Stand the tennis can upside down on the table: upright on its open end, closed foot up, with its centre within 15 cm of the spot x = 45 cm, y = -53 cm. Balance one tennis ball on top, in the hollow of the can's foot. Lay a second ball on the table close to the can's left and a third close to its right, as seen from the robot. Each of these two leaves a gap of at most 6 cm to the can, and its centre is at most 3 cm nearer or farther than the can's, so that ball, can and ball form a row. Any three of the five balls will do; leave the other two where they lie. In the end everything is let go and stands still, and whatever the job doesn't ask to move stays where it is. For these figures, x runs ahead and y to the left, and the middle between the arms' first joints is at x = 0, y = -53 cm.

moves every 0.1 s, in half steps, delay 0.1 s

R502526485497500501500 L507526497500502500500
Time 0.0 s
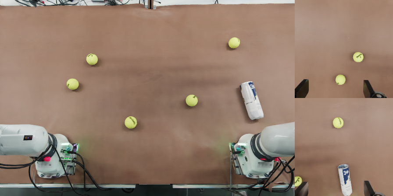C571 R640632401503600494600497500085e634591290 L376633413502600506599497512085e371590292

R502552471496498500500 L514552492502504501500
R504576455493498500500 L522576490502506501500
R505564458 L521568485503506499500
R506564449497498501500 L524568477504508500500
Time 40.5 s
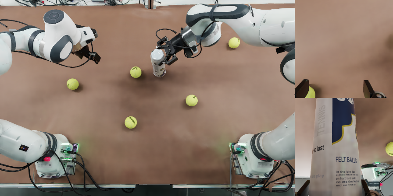C571 R505713380421553470535499406075e614609320 L420714380504599510594500467085e374588280

R457506520494504520490
R458504521494504520490
R458502521496504521490
R460502522497504520490
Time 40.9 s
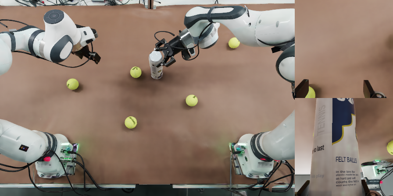C571 R503716379419550469535498406075e613611323 L420714380504599510594500467085e374588280

R465500523498504518490
R469496523497504517490
R471494524498504515490
R472492525498504515490
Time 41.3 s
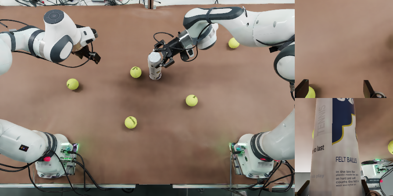C571 R502717379418548469535498406075e613612324 L420714380504599510594500467085e374588280

R472490525498504515490
R473490524498504515490
R477494521497502512490
R484500514497502508490
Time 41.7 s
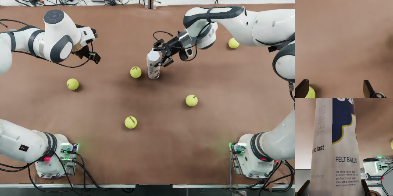C571 R500716381416545469534499406075e612614325 L420714380504599510594500467085e374588280

R490500508
R496500502
R499496497
R503496495
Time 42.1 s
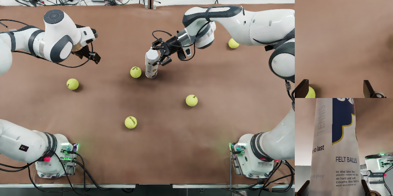C571 R498716383414542470533499406075e612616327 L420714380504599510594500467085e374588280

R503496495
R505496496
R505498496
R505498496
R505498496
R505498496
R505498496
R506500494
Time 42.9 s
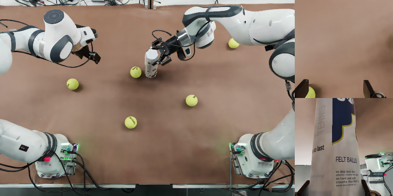C571 R498716383414542470533500406075e612616327 L420714380504599510594500467085e374588280

R506502494
R506504494
R505504496
R503502499
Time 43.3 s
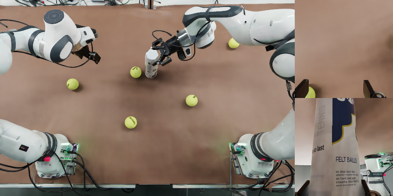C571 R498716382415542469534499406075e612615327 L420714380504599510594500467085e374588280

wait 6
R499506502
R499512502
R502516501
R500522500
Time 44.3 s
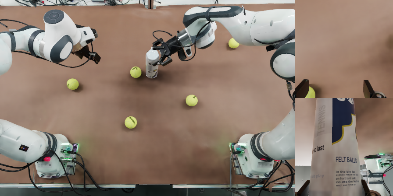C571 R499716382415542469533499406075e612615327 L420714380504599510594500467085e374588280

R499524502
R496526502
R495528504
R492530505
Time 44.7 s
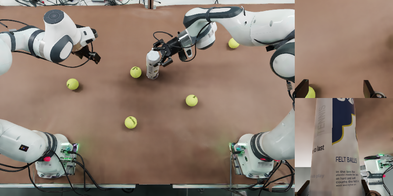C571 R499717381415543469533498406075e612615327 L420714380504599510594500467085e374588280

R491532506
R491534506
R500500500500500500490
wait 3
R500500500500500500514 L512506481497504501500
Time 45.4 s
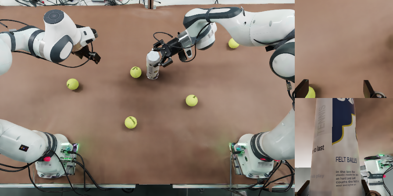C571 R500718381415543469533498406075e612616327 L420714380504599510594500467085e374588280

R500500500500500500510 L525512464497508501500
R502500501500500500510 L536516447494510501500
R502500501500500500506 L543518439494512501500
L545516436494514501500
